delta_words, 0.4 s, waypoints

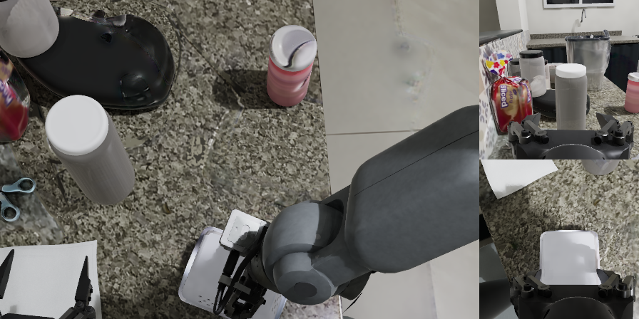R 1 1009 175, -24 97 8, 35 1 94, 89. L -227 862 170, 9 28 96, 100 1 -9, 89. Camera 1072, 0 95 32, 100 0 0

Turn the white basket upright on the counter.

R left 1 away 2 tipaway 4 tipright 1 open 1
